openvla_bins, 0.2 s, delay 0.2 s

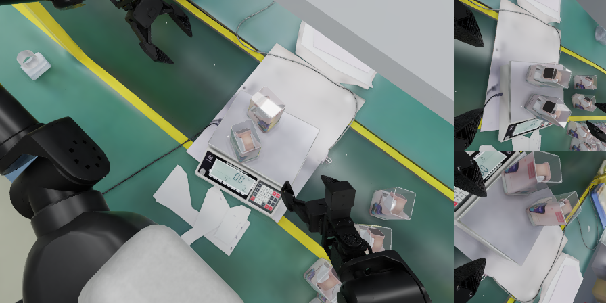R 204 70 777, -11 -52 84, 99 -15 4, 89. L -119 -274 801, 62 49 61, -49 85 -19, 89. Camera 1008, 0 -22 -98

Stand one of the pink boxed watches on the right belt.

92 103 122 127 124 116 244 128 128 128 128 128 128 243
